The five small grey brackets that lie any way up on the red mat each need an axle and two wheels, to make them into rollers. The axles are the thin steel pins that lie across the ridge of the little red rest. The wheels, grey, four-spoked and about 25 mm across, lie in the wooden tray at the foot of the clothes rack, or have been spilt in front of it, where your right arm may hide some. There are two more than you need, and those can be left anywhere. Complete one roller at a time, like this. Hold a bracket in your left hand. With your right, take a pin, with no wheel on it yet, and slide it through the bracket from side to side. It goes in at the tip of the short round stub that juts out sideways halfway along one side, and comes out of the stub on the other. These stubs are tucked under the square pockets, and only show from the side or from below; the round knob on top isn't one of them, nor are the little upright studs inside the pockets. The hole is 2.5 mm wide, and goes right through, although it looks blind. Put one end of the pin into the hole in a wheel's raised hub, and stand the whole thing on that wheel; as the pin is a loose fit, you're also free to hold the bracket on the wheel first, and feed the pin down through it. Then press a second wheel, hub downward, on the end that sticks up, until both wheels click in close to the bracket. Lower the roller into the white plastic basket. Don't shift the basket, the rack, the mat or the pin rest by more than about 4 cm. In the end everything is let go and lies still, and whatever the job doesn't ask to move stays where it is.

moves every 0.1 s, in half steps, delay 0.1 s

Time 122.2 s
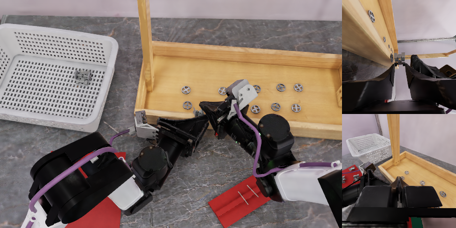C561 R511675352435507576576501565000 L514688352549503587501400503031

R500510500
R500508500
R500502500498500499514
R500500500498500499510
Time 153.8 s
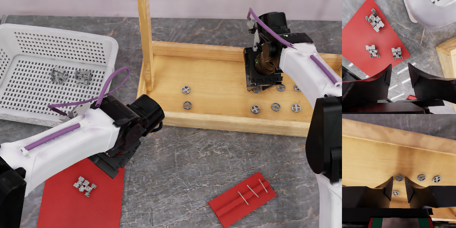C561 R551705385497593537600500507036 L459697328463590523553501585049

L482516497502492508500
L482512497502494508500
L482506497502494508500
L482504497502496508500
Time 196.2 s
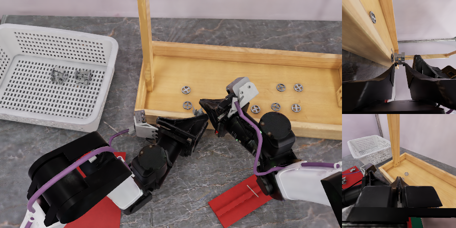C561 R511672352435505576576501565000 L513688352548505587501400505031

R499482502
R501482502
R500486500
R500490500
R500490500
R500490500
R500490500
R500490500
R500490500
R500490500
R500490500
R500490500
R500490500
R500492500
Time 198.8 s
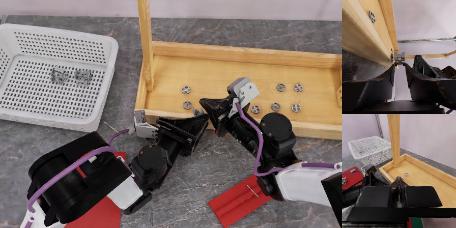C561 R511671352435504576576500565000 L514688352549504587501400504031

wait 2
R500504500498500499500
R500508500
R500510500496500499500
R502514499495500497500
R502514499
R502514499
R502514499
R502514499
R502514499
R502512499
R502512499
R500508500
R500508500
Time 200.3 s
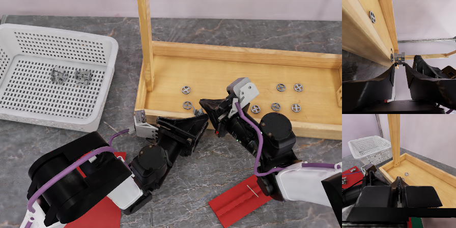C561 R511672352435505575576501566000 L514688352549504587501400505031

R500508500
R502508499
R500508500
R500508500
R500508500
R500506500
R500506500
R500506500
R500506500
R500506500
R500504500
R500504500
R500504500
R500504500
R500504500
R500504500
R500494500501500502500
R501486502502500501500
R501486502
R501486502
R501486502
R501486502
R500490500
R500494500
R500494500
R500494500
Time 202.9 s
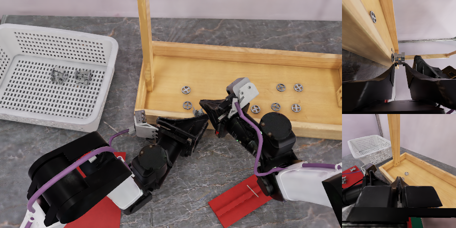C561 R511672352435505575576501566000 L514688352549505587501400505031

R500494500
R500494500
R500494500
R500494500
R500494500
R500494500
R500494500
R500494500
R500494500
R500496500
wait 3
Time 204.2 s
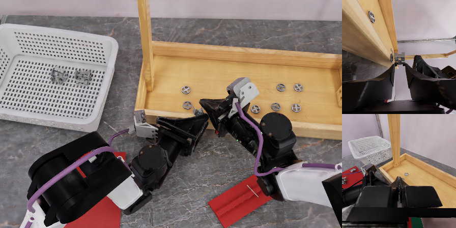C561 R511672352435505575576500566000 L514687352549504587500400504031

hold
L501504502
L501504502
L500504500
L500504500
L501504502
L500504500
L501504502
L501504502
L500504500
R500500500 L501504502
R499498502 L500504500
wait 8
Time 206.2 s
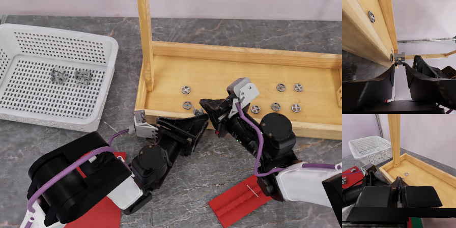C561 R511672352434505575575500566000 L514688352549504587501400504031

R499496502
R499494502
R499494502
R499494502
R499494502
R501494502
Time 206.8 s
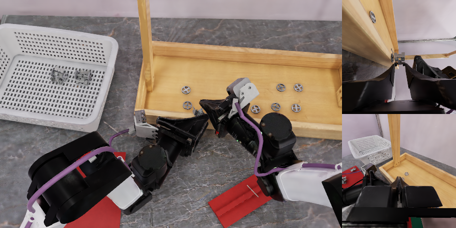C561 R511672352434505575575500566000 L514688352549505587501400505031

R501494502
R501494502
R498494501
R498494501
R500494500
R502494501
R501496502
R500496500
R500496500
R501496502
R501496502
R500496500
hold
R502500501
R505502503500502500500
R505502503
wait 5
R502500501
R503500503
R503500503
R503500503
R503500503
R503500503
R503500503
hold
hold
hold
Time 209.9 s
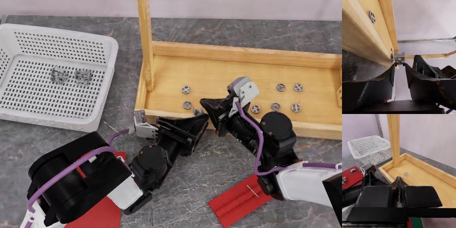C561 R511672352435505576576500565000 L514688352549504587501400504031

hold
hold
hold
R498502499
R495502497
R495502497
R495502497
R497502497
R498502499
R498502499
hold
hold
hold
R498502499
R495502497
R495502497
R497502497
R497502497
R497502497
R497502497
R497502497
R497502497
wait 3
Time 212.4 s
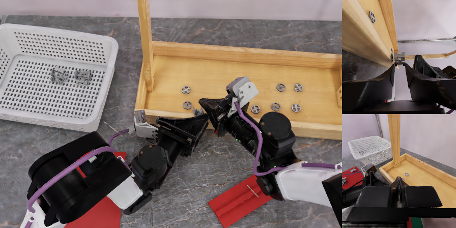C561 R511672352435505576576500565000 L514688352549504587501400504031

hold
R504502501
R506504500
R504504501
R504504501
R504504501
R504504501
R504504501
R504504501
R504502501
hold
hold
R504502499
R506500498
R504500499
R504500499
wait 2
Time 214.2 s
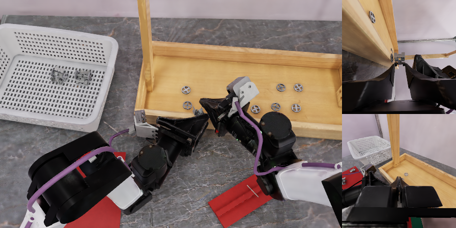C561 R511672352435505576576500565000 L514688352549504587501400504031

hold
hold
hold
hold
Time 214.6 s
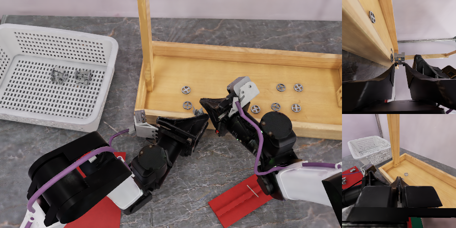C561 R511672352435505575576500565000 L514688352549504587501400504031

R499500498
R497500497
R495500497
R497500497
R498500499
hold
hold
R498500499
R498498499
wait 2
R500502500
R499504498
R499506498498500499500
R499510498
R499510498
R499510498
R499508498
R499510498
R499508498
R499508498
R499508498
R499508498
R499508498
R499508498
R500506500
R500506500
R500506500
R500506500
R500504500
R500504500
R500504500
R500504500
R500504500
R500504500
R500504500
R500504500
R500504500
R500504500
R500504500
R500494500501500502500
R500486500502500501500
R500486500
R500486500
R500486500
R500486500
R500490500
R502496499500500500500
R500496500
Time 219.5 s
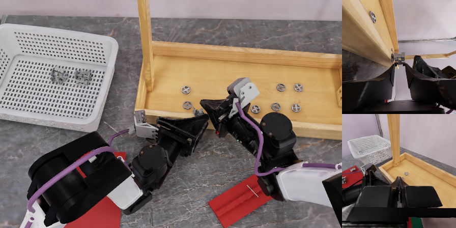C561 R511672352435505575576501565000 L514688352549505587501400505031

R500494500
R500496500
R500494500
R500496500
R500494500
R500494500
R500496500
R500496500
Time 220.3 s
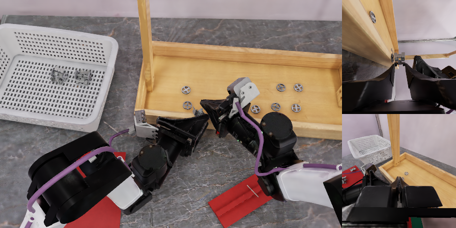C561 R512672352435506575576501565000 L514688352549505587501400505031

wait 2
R498496501
R496496501
R496496501
R496496501
R496496501
R496496501
R496496501
R496496501
R496496501
R496496501
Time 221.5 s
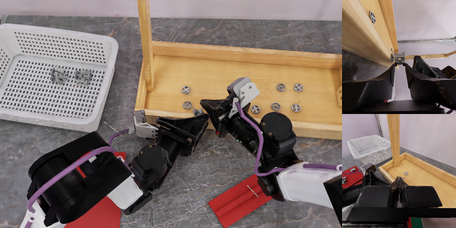C561 R511672352435506576576501565000 L514688352549504587501400505031

R496496501
R498496501
R498496501
R498496501
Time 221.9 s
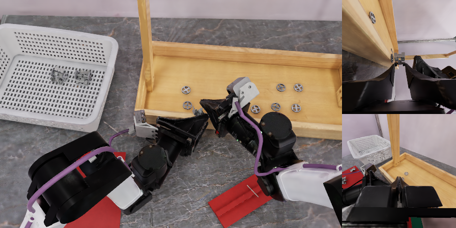C561 R511672352435506576576501565000 L513688352548504588501400504031

R498496501
R498496501
hold
R499498502
R497500503
R497500503
hold
L502504499
L502504499
L502504499
L500504500
L501504502
L501504502
L502504499
L502504499
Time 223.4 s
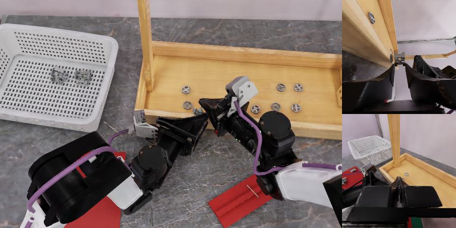C561 R511672352435506576576501565000 L513687352548504588500400504031

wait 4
R502498501
R505500503
R505500503
R505500503
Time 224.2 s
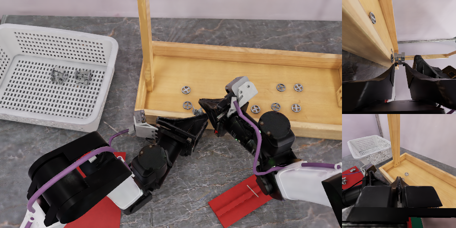C561 R511672352435506576576501565000 L513688352548504588501400504031

R505500503
R505500503
R505500503
R504500501
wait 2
R502500501
R504500501
R504500501
R504500501
hold
